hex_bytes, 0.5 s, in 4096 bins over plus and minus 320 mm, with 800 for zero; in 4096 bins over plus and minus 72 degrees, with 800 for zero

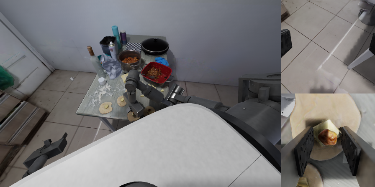R -49 679 300, 0 100 0, -60 0 80, 33. L -585 738 129, -34 65 68, 89 0 46, 94. Base. Head -27 55. Camera 715, 0 82 57, 100 0 0

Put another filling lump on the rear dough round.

77D88172D8007F78AAA6F80080080080080080000E800800800800800
